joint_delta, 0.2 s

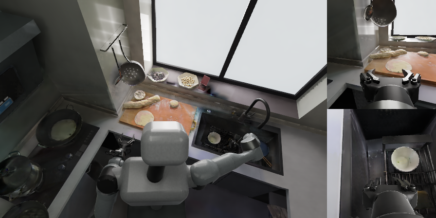R joints 18 20 -117 48 60 26 -48, 369 -606 -56, 17 33 -93, 89 -46 0, 38. L joints 99 -74 -34 -128 -12 17 1, 409 215 153, 95 -13 -30, -14 -99 1, 89. Camera -191 -16 1377, 56 -4 -83, -3 -100 2

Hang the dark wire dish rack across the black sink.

R478514502481507512502499
